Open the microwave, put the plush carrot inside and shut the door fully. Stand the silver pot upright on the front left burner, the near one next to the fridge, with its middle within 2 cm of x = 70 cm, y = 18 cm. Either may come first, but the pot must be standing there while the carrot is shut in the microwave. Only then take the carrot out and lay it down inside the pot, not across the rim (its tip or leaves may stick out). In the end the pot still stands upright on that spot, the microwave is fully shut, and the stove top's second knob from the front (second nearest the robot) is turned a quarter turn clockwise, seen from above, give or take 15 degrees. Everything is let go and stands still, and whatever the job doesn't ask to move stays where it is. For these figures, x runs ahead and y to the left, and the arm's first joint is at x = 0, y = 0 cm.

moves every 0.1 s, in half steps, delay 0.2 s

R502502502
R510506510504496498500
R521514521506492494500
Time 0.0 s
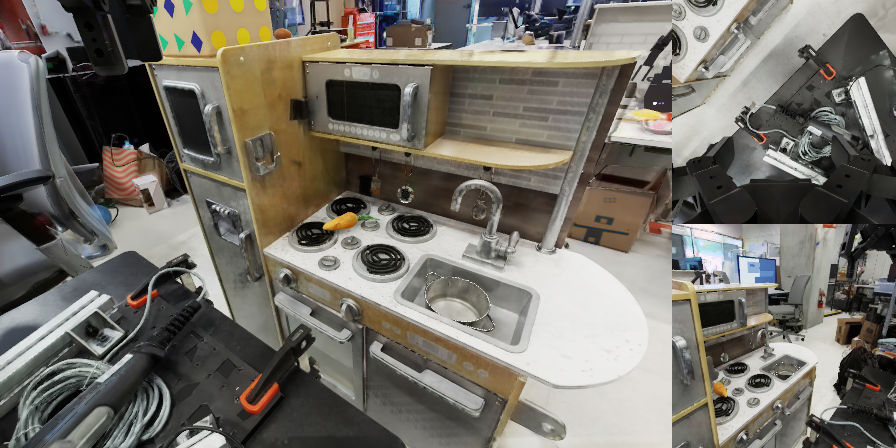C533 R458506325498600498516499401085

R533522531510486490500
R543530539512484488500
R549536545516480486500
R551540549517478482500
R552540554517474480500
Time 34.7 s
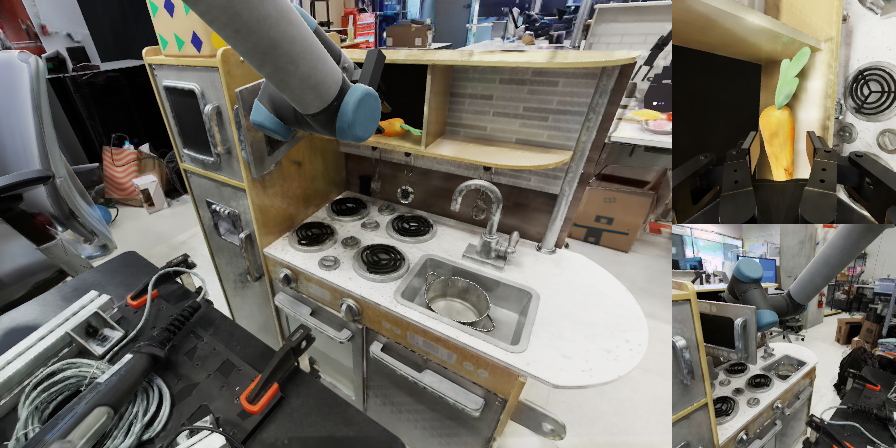C533 R525549432558564550467575442042

R502490498
R502490498
R502490498
R502492498
R502496498
hold
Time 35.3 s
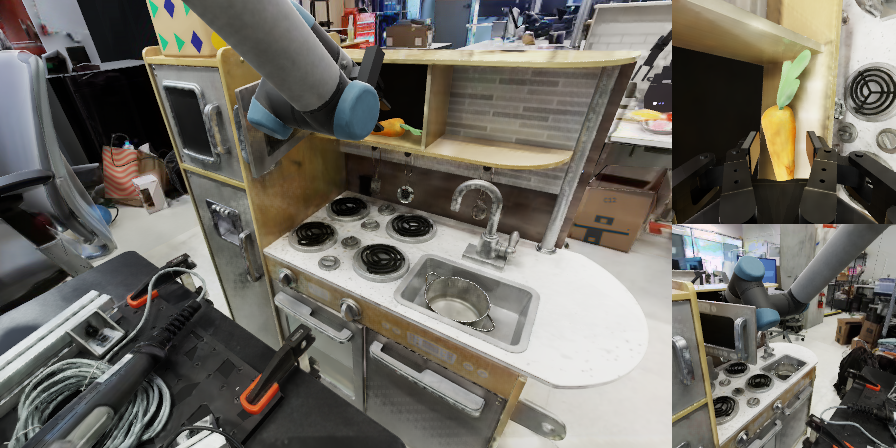C533 R525548432558564550467575442042

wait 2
R498496492498498500500
R491486470492494498500
R478474437486486494500
R461464405478480491500
R446458378474474489500
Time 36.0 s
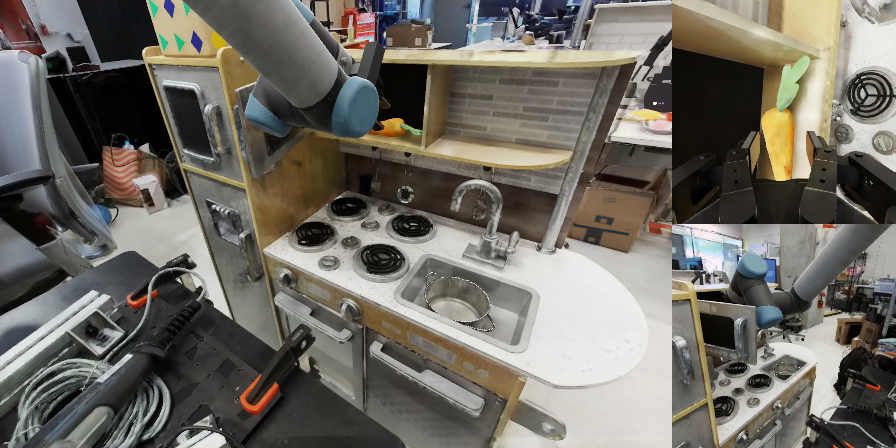C533 R524546428558565550470574440042

R428458358468470489500
R411464341468466487500
R393476335466464487500
R381488334468462487500
R375502342470462489500
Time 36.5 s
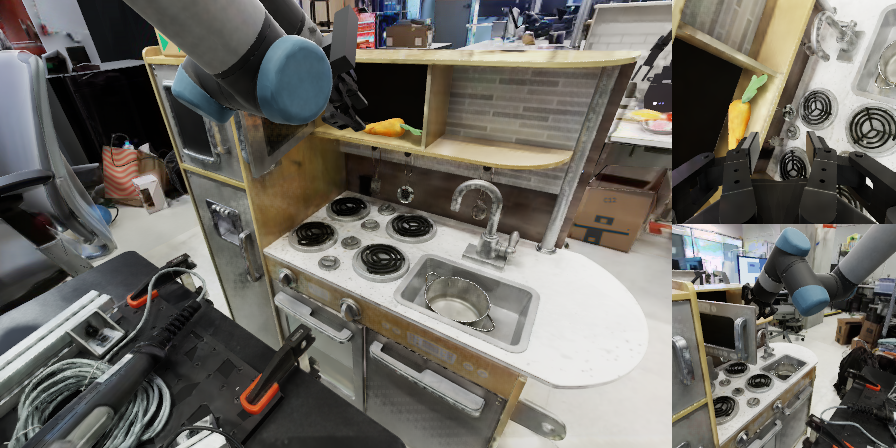C533 R511538402553570548489561422042

R374514354472464489500
R382524373476468491500
R397528397480472491500
R420526424486480496500
R449518455492488498500
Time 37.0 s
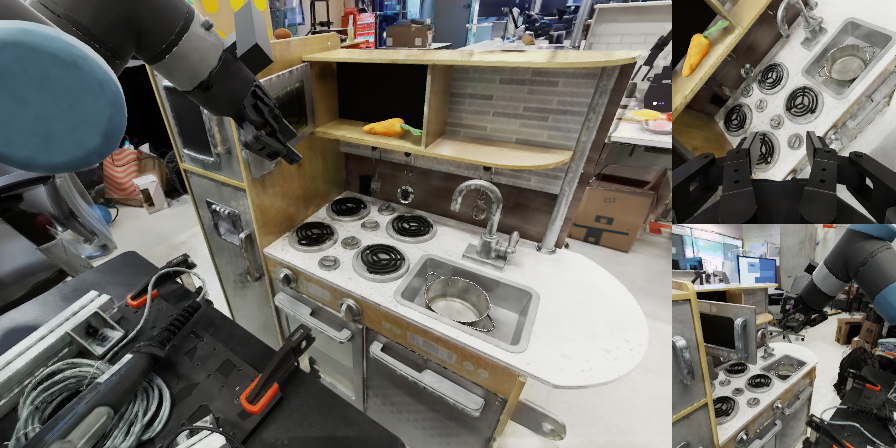C533 R480539364546577545520540411042

R479508481496494500500
R494504496
hold
hold
hold
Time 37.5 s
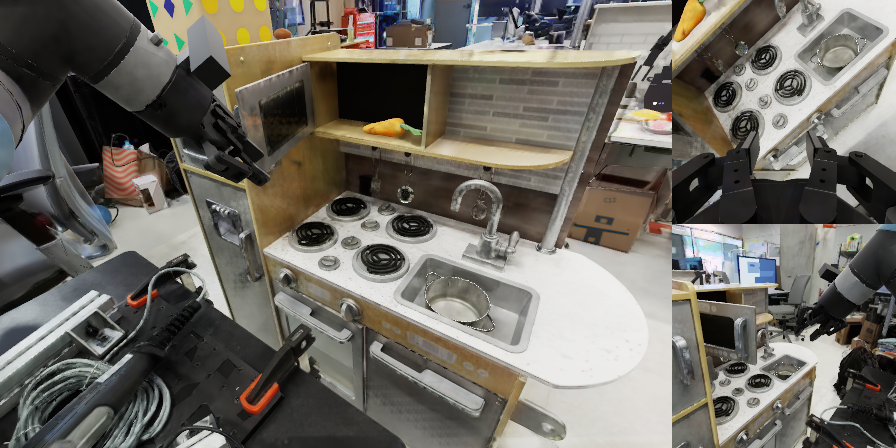C533 R472542356544578545528535411042

hold
R498502510498498496500
R489502534492488488500
R472502567487476476500
R451502599483464465500
R429504616483460459500
R410506621483458457500
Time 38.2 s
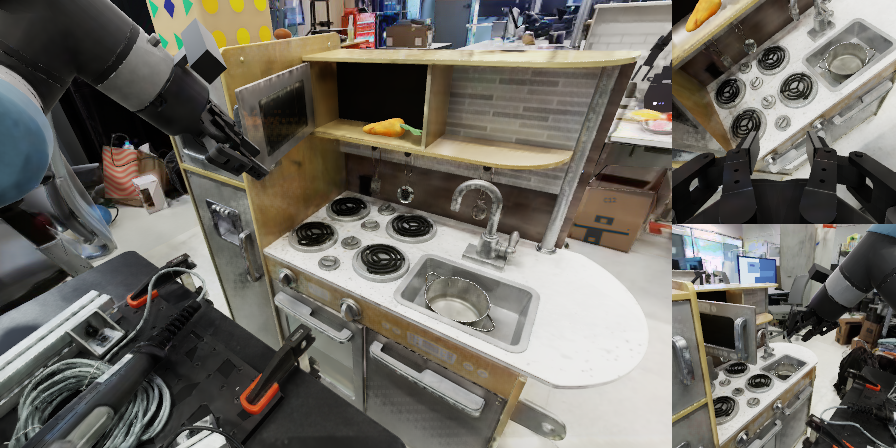C533 R469542364547576545540527412042

R401508611487462460500
R407508589491470466500
R434506556497480478500
R469502527498490490500
R492500508
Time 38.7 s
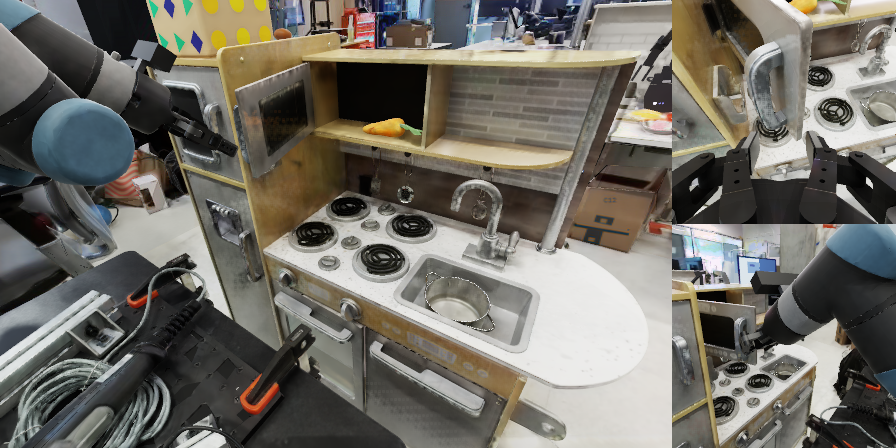C533 R449544387555566552567502426042

hold
hold
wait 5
R508500510
R515500518
R523500525
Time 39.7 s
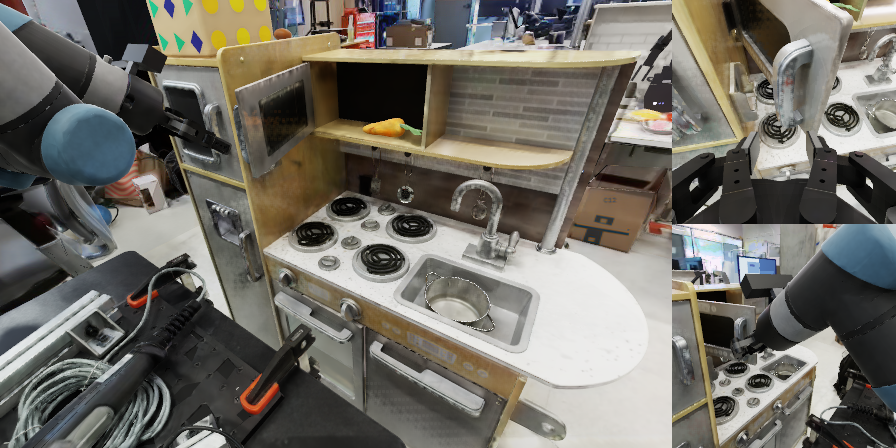C533 R447544389555564553570500428042

R523502523
R525502521
R525504519
R520502511
R522504501500498502500
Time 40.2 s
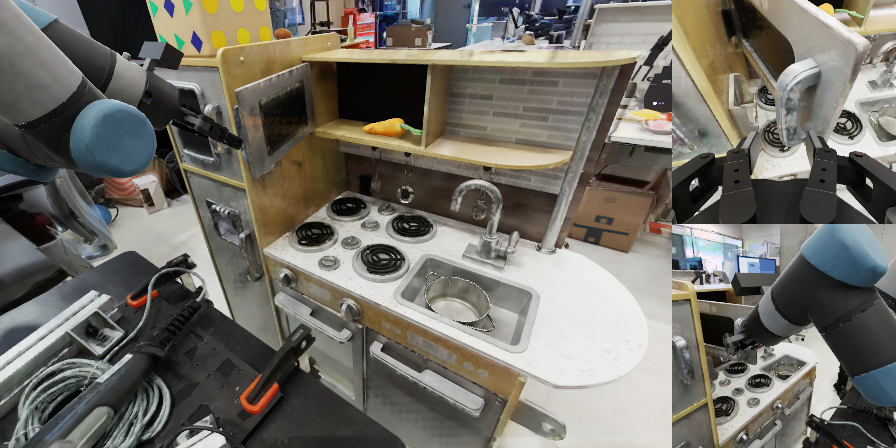C533 R452543394555564553570500428042

R526502491500496502500
R532502487500494500500
R532500487500492500500
R532500487500492500500
R532500487500492500500
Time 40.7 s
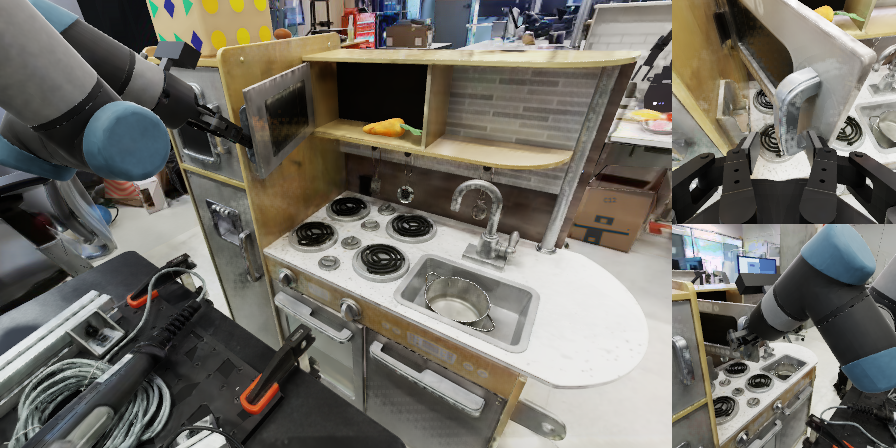C533 R457544394553564555572500430042

R526500489
R528500489500494500500
R528500491500494502500
R534500489500492500500
R532500491500492500500
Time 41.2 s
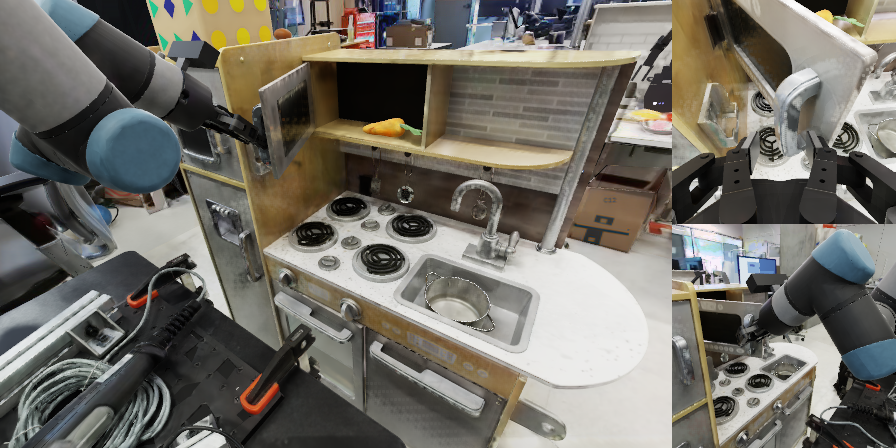C533 R463544392550564558576500435042

R534502489500492500500
R532502491500492502500
R526502491
R526502493500494500500
R530500495500494500500
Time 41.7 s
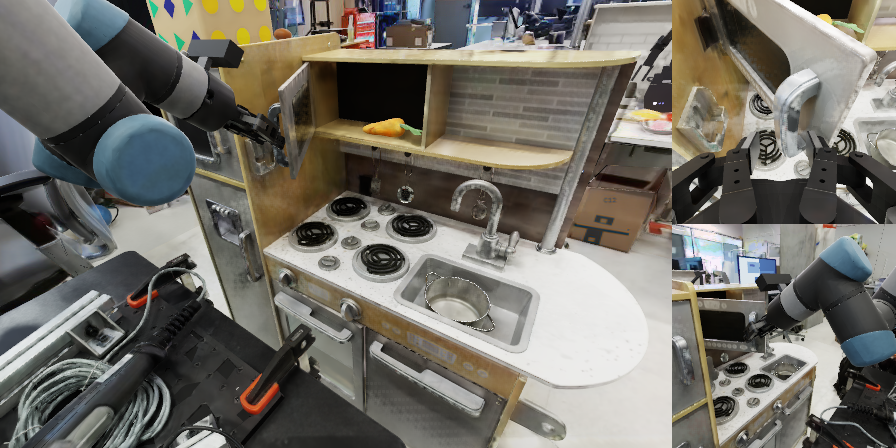C533 R471544391546564561580500440042

R536500495500492500500
R534500495500492500500
R534502495500492500500
R534502497498492500500
R530502497
